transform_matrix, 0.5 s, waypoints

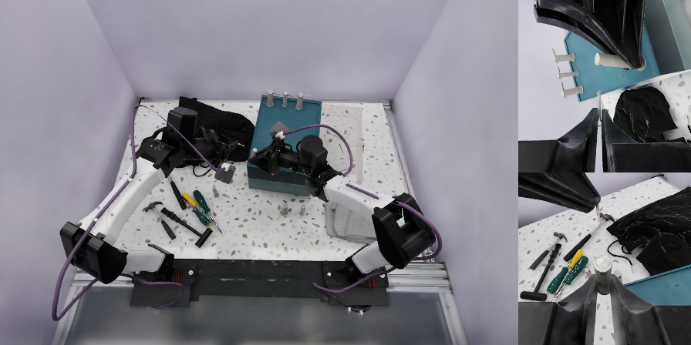R 301 22 233, 36 93 -6, 92 -36 -15, 13. L 308 75 289, 28 -82 -49, -48 32 -82, 2. Camera -184 -15 979, 50 2 -87, 2 -100 -1
right matrix: 0.162 0.921 0.355 0.301 0.006 -0.361 0.933 0.022 0.987 -0.149 -0.064 0.233; gripper: 0.013
left matrix: -0.827 -0.484 0.285 0.308 -0.469 0.317 -0.824 0.075 0.309 -0.815 -0.489 0.289; gripper: 0.002

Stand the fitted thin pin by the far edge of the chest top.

right matrix: 0.143 0.938 0.315 0.302 0.003 -0.319 0.948 0.023 0.990 -0.135 -0.049 0.238; gripper: 0.000
left matrix: -0.828 -0.483 0.286 0.308 -0.469 0.316 -0.825 0.075 0.308 -0.817 -0.488 0.289; gripper: 0.000
